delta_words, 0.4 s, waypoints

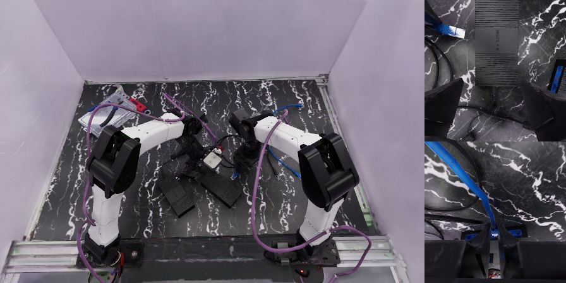R 101 801 390, 4 100 2, 63 -1 -77, 10. L -16 799 375, 56 69 -46, -64 1 -77, 86. Camera 843, 0 84 53, 100 0 0

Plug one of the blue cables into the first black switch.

R left 5 down 8 near 2 tipnear 1 close 10 L down 17 near 6 tipnear 1 tipleft 1
